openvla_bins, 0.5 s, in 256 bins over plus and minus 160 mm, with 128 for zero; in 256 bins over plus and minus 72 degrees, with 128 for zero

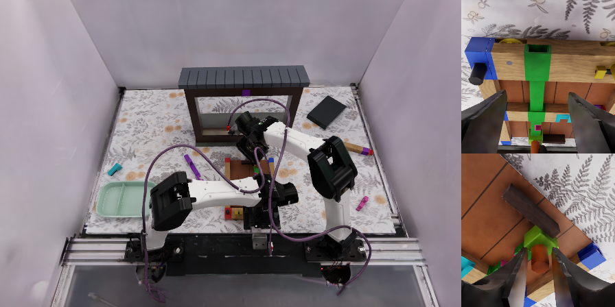R 92 28 1026, -15 31 94, 71 -63 32, 24. L 99 196 909, 4 54 84, -100 3 3, 60. Camera 949, -2 -51 -86

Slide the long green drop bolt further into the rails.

127 132 126 128 128 128 64 128 128 128 128 128 128 164
